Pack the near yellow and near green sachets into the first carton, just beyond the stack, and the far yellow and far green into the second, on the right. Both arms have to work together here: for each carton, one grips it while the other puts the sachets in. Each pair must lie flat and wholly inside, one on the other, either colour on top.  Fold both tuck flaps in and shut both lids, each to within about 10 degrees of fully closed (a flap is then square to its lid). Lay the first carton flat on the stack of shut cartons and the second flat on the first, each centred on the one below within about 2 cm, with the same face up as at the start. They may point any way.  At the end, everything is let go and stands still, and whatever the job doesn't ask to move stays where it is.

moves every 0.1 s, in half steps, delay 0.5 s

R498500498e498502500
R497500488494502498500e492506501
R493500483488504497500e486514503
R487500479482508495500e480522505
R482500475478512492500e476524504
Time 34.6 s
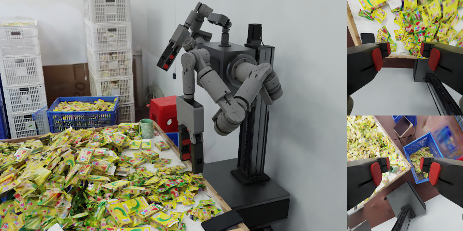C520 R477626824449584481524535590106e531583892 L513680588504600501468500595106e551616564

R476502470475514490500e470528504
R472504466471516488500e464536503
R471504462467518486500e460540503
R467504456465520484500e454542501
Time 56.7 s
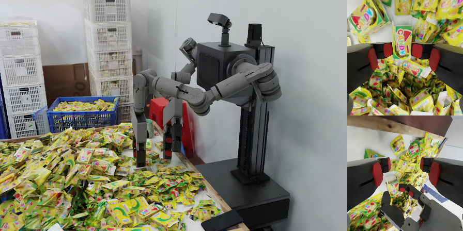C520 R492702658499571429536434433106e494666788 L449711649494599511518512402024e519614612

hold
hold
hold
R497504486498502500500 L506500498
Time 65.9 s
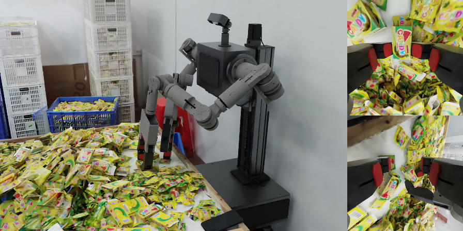C520 R485706667489572432492431428106e497669793 L456715647486599507523510403025e526630605

R506496476498464500500
R508496476498462500500
R506496476500462500500
R506494476500462500500e485444433
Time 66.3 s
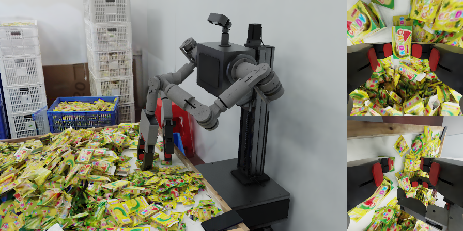C520 R489706662508572432511431428106e487663793 L456715647486599507523510403025e526630605

R507482480498478500500e502466448
R509474487
R508476497497508508500
R506482506493518514500
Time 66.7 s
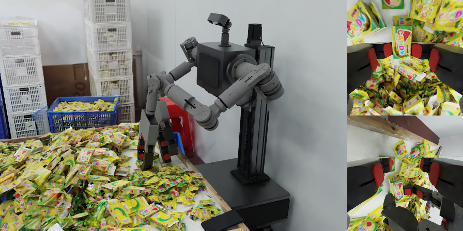C520 R490706658527572436529431434106e478654787 L456715647486599507523510403025e526630605

R503490512491524519500e551570540
R507500515490526521500e565572539
R503498512488528523500
R505500514488528523500
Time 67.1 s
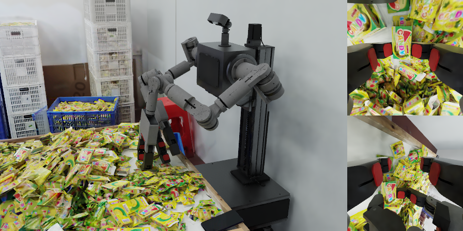C520 R490703655533573440539431438106e477649780 L456715647486599507523510403025e526630605

R501500510493516514500
hold
hold
hold
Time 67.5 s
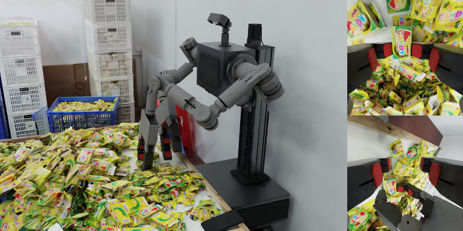C520 R493701657512572431538433436106e486661787 L456715647486599507523510403025e526630605

hold
R505506484504494502500 L504500502502496500500
R510512471508490505500 L508500507502492500500
R512512473504492502500 L509502509500492498500
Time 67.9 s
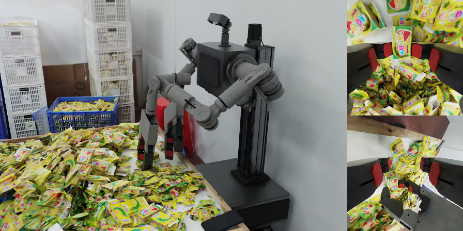C520 R494702659500569428537433436106e494667790 L456715647486599507523510403025e526630605

R511514481502496502500 L507502509500492498500
R507508490 L504500504502494500500
hold
hold
hold
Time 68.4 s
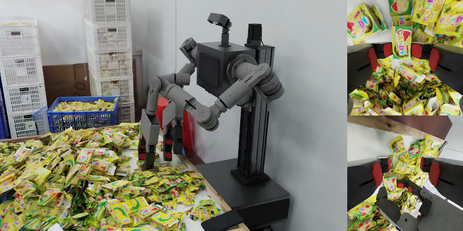C520 R494703655501571430541436435106e492665787 L458715648486599507526511404025e526631605

hold
R500504500
R502508502
R500508506
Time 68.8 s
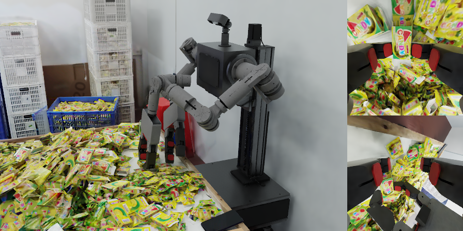C520 R496705653502572430542436435106e493664785 L459715650486599508528511405025e526631605

R499508510
R497508512
R497508512
R503504508
R510502505
R508502503
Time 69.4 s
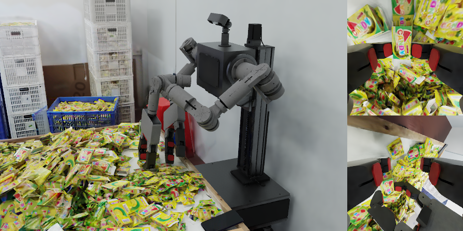C520 R496706654502572430542436435106e493665786 L459715650486599508528511405025e526631605

hold
hold
hold
R502502502
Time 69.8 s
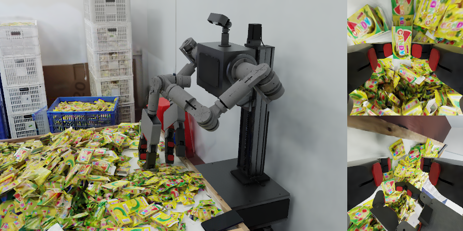C520 R496706655502571430542436436106e493666788 L459715650486599508529511405025e526631605

R504504502
R504504502
R506502502
hold
hold
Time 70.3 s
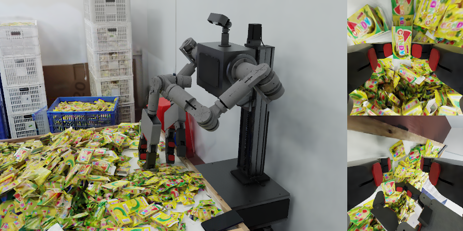C520 R497706656502571430542436436106e494666788 L459715650486599508529511405025e526631605

hold
hold
R498490498 L498500498
R494480496502500498500 L498500498500498500500
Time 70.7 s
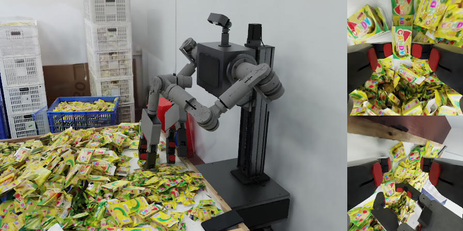C520 R498707656502571430543436436106e494666789 L459715650486599508529511405025e526631605

R488488493 L498500498
R487498489 L496500496498498500500
R490506495 L496500496498498500500
R496510504 L498502496500496500500
R498512506
R498512506
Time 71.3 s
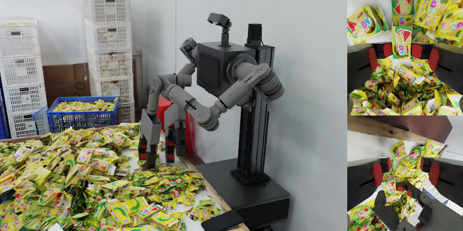C520 R496706656502572431542437435106e493665787 L459715650486599508529511405025e526631605

R502506504
R506502504
R506502504 Le501508508
R506502504 Le501508508
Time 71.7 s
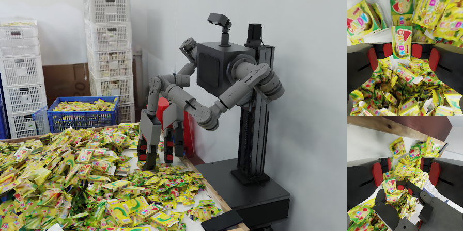C520 R494706655502572431542436435106e493665787 L458716648486599506532511406025e526631605

R504502502
hold
hold
hold
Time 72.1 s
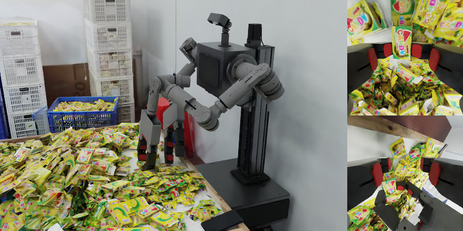C520 R495706655502571430542436436106e493666788 L458716648486599506532510406025e526631605

R504500502
R508502505
R504502502
hold
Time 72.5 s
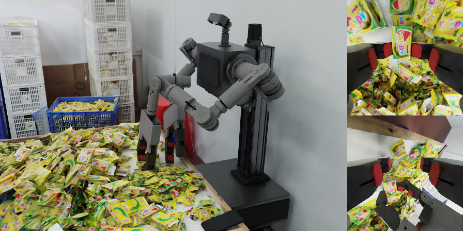C520 R496707656502572430542436436106e494666788 L458716647486599506532510406025e527632606

hold
hold
R500488496502500496500
R499476490503498492500
R493482487505498486500
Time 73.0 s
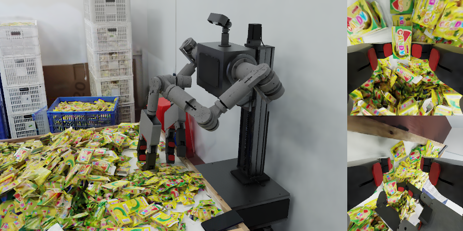C520 R497707656502572430542436436106e494666788 L458716647486599506532510406025e527632606

R487490485507500482500
R485498485507500482500
R487502487507500482500e471468480
R492508493505500488500
R496512500
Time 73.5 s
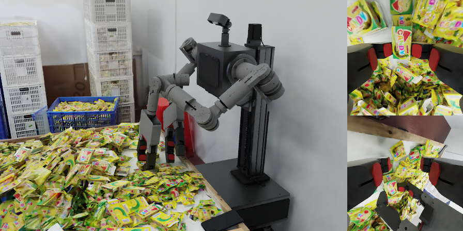C520 R496706656505573432539436434106e492664786 L458716647486599506532510406025e527632606

R498510506
R497506510
R495506510
R495506510
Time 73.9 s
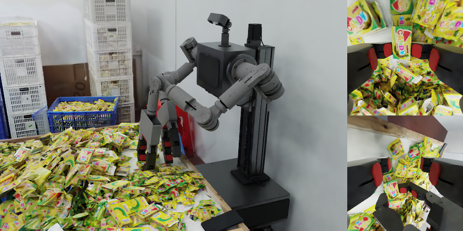C520 R493706654514576436531435430106e487658781 L458716647486599506532510406025e527632606

R503506510497500508500
R511504509495500516500
R514504507493500518500
R512504507493500518500
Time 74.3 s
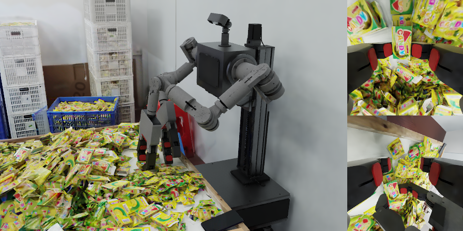C520 R493706653515575436530434431106e486658782 L458716647486599506532510406025e527632606

R514502507493500520500
R514502507493500520500
R506504506497500510500
hold
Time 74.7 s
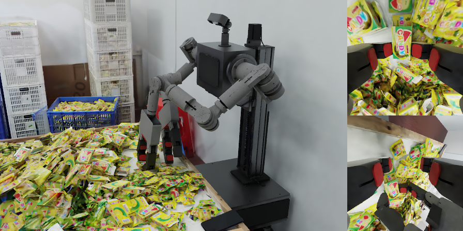C520 R494707655510574433536435433106e489661785 L458716647486599506532510406025e527632606

hold
hold
hold
L508498503
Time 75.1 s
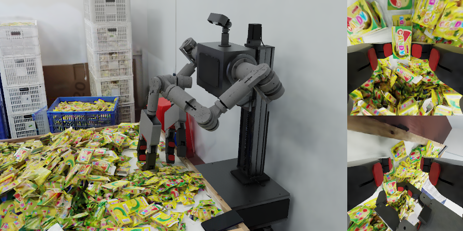C520 R497707656501571430544437436106e493666790 L458716647486599506532510406025e527632606

L516498505
L520500505
L520500507
L520500507
L520500505
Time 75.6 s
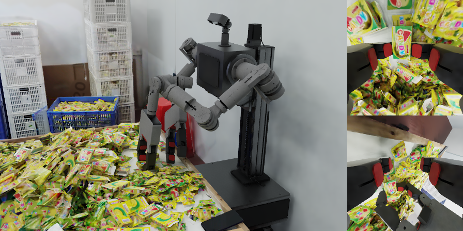C520 R497707657501571430544437436106e494667790 L458715648486599506532510406025e527632606

L512500503
hold
hold
hold
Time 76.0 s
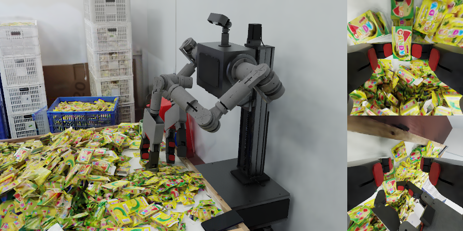C520 R497707657501571430544437436106e494667790 L462715650486599507531511406025e528634606

R490498495
R480498493
R477498490
R477496488
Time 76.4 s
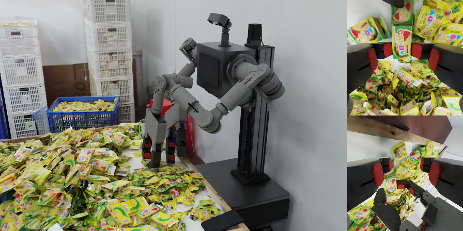C520 R497707657501571430544437436106e493666790 L464715651486599507531511406025e528636606

R486498493
R496498498
hold
hold
R500496494
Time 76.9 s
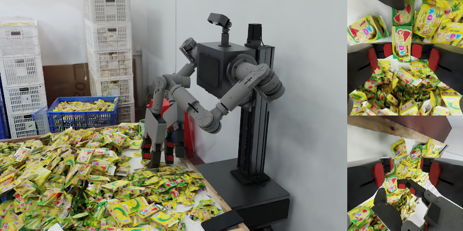C520 R494708655502572430543436436105e492665789 L463715650486599506532511406025e528636606

R501492490
R495490490
R489492489
R487494491
R489494491
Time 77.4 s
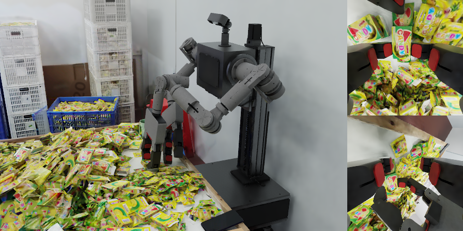C520 R493707655502572430543437436106e491665789 L463715650486599506532511406025e528636606

R492496493
R496498498
hold
hold
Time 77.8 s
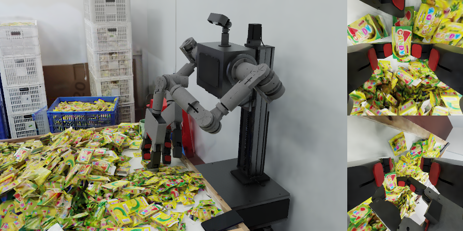C520 R491707653501572431543437436106e490663787 L464715650486599506532511406026e528636605

hold
R494496496
R488494493
R485492491
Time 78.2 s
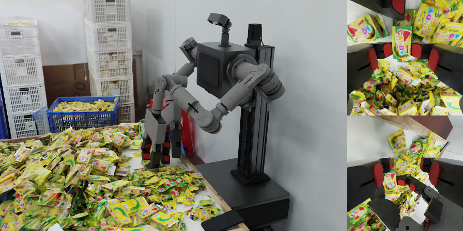C520 R490706652502572431543437436106e489662786 L463715650486599506532510406026e529636605

R485492491
R492494495
hold
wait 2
R504490496
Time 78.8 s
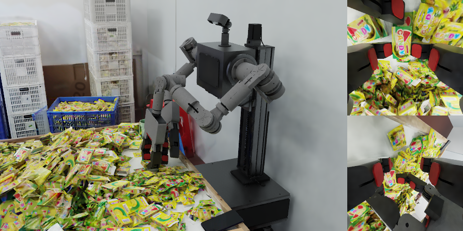C520 R488705651502572431543437435106e488661785 L463715649486599506532510406026e529636605

R510482495
R524490504503500490500
R537498511506500478500
R524508506506500478500
R508520503505500482500
R494512498503500492500
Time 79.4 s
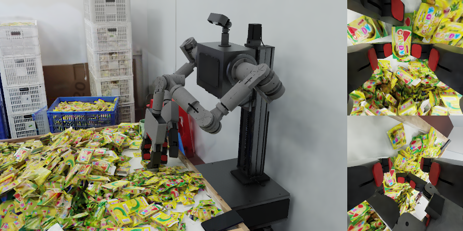C520 R487705651501573431543438435106e487660784 L463715650485599506533511406026e529636605

R484504493
R483500491
R481498491
R480496493
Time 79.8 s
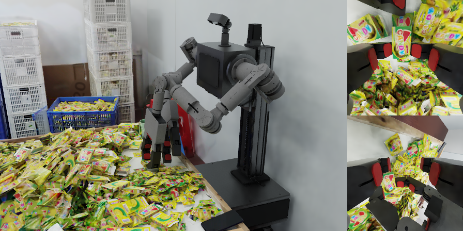C520 R492705652510574433536435433106e487659782 L463715650485599506532511406026e529636605

R478496492 L500500500500500500509
R488498495
hold
hold
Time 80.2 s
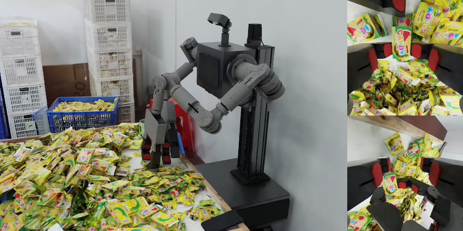C520 R490706651513574434534435432106e486657781 L463715649486599506532510406026e529636605

hold
R510484505
R519468509
R528454530
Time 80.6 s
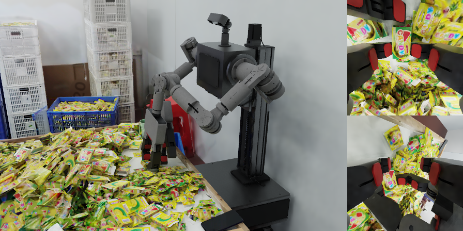C520 R487705650512574434534435433106e484656780 L464715649486599506532510406027e529636605

R535444549
R522442558492502495500
R504448564489504491500 L500504500
R481450571479506485500 L500504500
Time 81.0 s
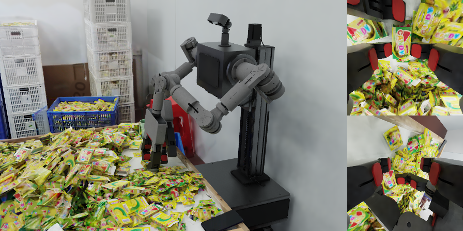C520 R487703650512574434535435433106e484656781 L464715649486599506532510406027e529636605

R467452576473506482500e528558614 L500504500
R460452579471508482500e542552619 L500504500
R462460582471508480500 L500504500e503510508
R462458580471508480500 Le503510508
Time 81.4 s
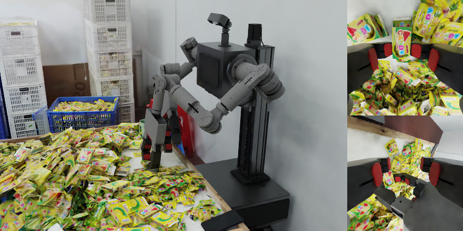C520 R492690660513571431533431435106e484658786 L464715649486599506532510406027e529636605

R460458581471508480500
R481476547483504489500
R501498512496500496500
hold
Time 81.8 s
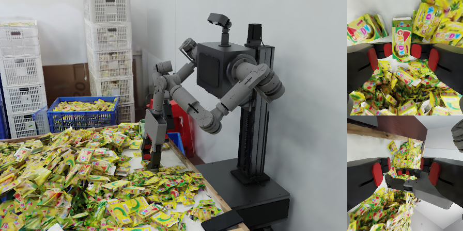C520 R485680676517555418521417448106e489667807 L463715649485599506532510406026e529636605

hold
hold
hold
L500486500
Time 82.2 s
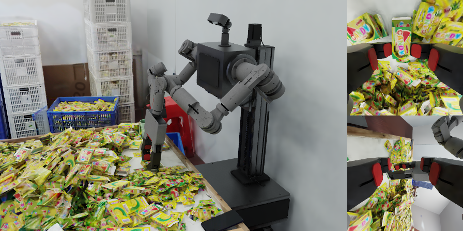C520 R479674688518540410510408461106e497671825 L463716649485599506532510406026e529637606

L500472500
L508470501502496494500
L512470501507490490500
L524472506511478481500
L532474504514470473500
L536476506518466473500e489462485
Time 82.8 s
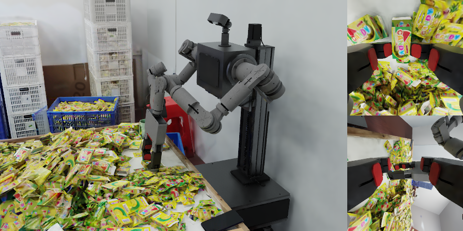C520 R479673688518540410510408462106e497671825 L464715649486599506532510406026e529636607

L535478508520462475500e498476470
L537480513524456478500
L537482513523452480500
L535484512523452482500
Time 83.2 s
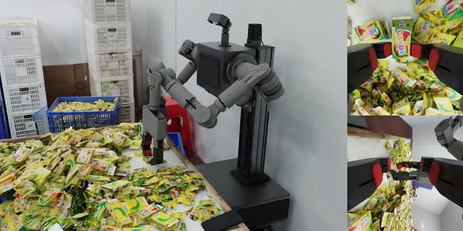C520 R479673688518540410510408462106e497671825 L468709650496599511544512411026e526631607

L533486510523452482500
L531488512523452486500e547552461
L529492516523452488500e557562464
L525494520523454492500
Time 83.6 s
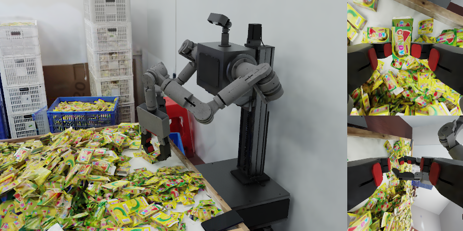C520 R479673688518540410510408462106e497671825 L475704653507596528571515431026e526628604

L523498520523452494500
L521498521522452498500
L521500521520452497500
L522502524520454497500
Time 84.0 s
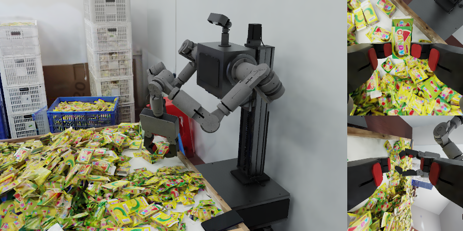C520 R479673688518540410510408462106e497671825 L482701656505589546592514463026e535639597

L517502521523458494500
L513506513514476495500
L506502504502490502500e417488749
L502498500498494504500e408478730
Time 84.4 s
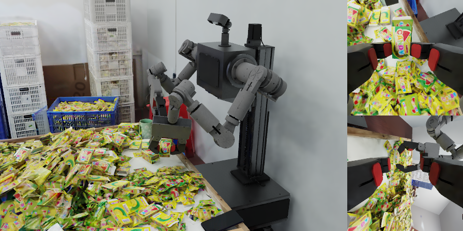C520 R479673688518540410510408462106e497671825 L487699660489579560599514500026e551655596

L529500520505496492500e453476623
L515496521e499500510
Le509508481
Le507506486
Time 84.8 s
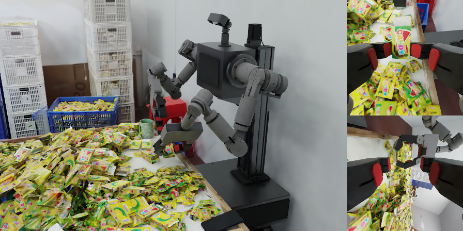C520 R479673688518540410510408462106e497671825 L488700661475573563596511525026e563666605

Le507506486
Le507506486
R505498486
R512498471
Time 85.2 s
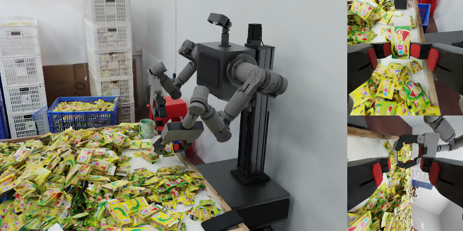C520 R479673688518540410510408462106e497671825 L490700663475573564596510526027e552663632

R514500467500500498500 Le505504490
R512500467 Le505506488
R510498467 Le505506488
R510498465498498500500 Le505504488
R508498465 Le505506486
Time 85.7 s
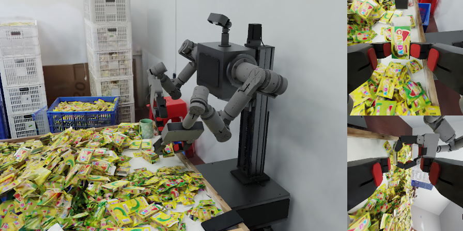C520 R481673686519539410510408462106e497671824 L490700663475573564596510526027e551663633

R506496464 Le507506486
R504492470 Le507506484
R504488474 Le507506484
R503478480e494494466 Le507506484
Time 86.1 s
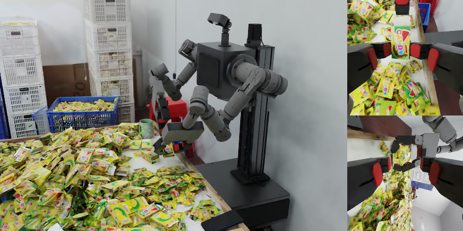C520 R484673679520539410509408462106e497672818 L490700663475573564596510526027e551663633

R501468486e490492465 Le507506484
R501478492 Le507508484
R500496498 Le507506484
Le507508484
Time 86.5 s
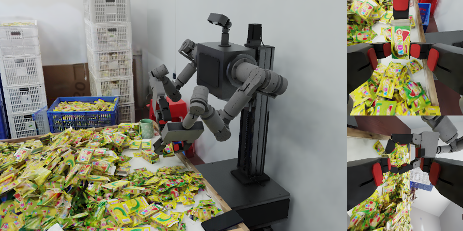C520 R485672672520538410509408463106e496672812 L490700663475573564596510526027e551662634

Le507508484
Le507508484
R498506496512502499500
R499512490522502500500
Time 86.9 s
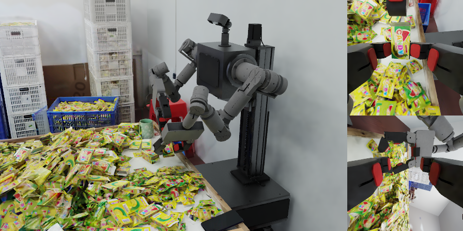C520 R485667669520538410509407463106e495670807 L490700663475573564596510526027e551662634

R499514488524502502500
R499514488524502502500
R501512486516502501500
R503512486506502500500
R503512486
R503510484
